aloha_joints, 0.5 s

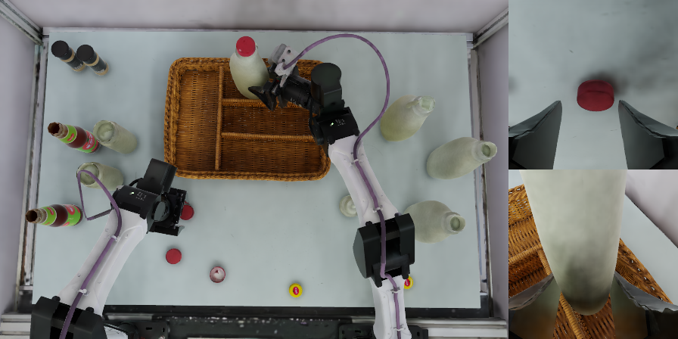R joints 18 146 122 4 -42 -10, 605 -3 115, 47 84 -26, 86 -50 -6, 43. L joints -16 106 69 -56 0 -96, 295 182 27, -5 1 -100, 98 -18 -5, 54. Camera 302 1 1008, 11 0 -99, 1 -100 0
[-0.287, 1.857, 1.206, -0.976, -0.006, -1.677, 0.63, 0.308, 2.551, 2.125, 0.066, -0.731, -0.169, 0.51]

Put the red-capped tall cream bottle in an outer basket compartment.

[-0.288, 1.880, 1.176, -0.900, -0.003, -1.661, 0.64, 0.314, 2.528, 1.991, 0.286, -0.727, -0.150, 0.35]
